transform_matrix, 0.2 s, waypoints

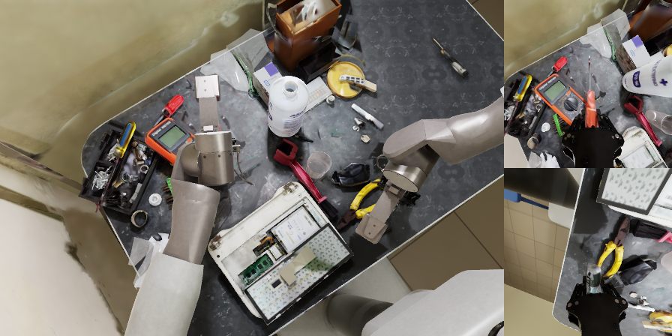R 242 -173 69, -16 -17 -97, 92 34 -21, 31. L 554 119 120, 36 -18 -92, -45 -89 0, 25. Camera 261 194 985, 23 -13 -97, -53 -85 -1
right matrix: -0.363 0.918 -0.160 0.242 0.926 0.337 -0.168 -0.173 -0.100 -0.210 -0.973 0.069; gripper: 0.031
left matrix: 0.818 -0.448 0.361 0.554 -0.412 -0.894 -0.176 0.119 0.402 -0.004 -0.916 0.120; gripper: 0.025

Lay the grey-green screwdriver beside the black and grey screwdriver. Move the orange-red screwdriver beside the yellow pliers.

right matrix: -0.445 0.885 -0.134 0.261 0.889 0.418 -0.187 -0.197 -0.110 -0.203 -0.973 0.070; gripper: 0.011
left matrix: 0.749 -0.574 0.330 0.518 -0.526 -0.819 -0.231 0.127 0.403 0.000 -0.915 0.121; gripper: 0.007
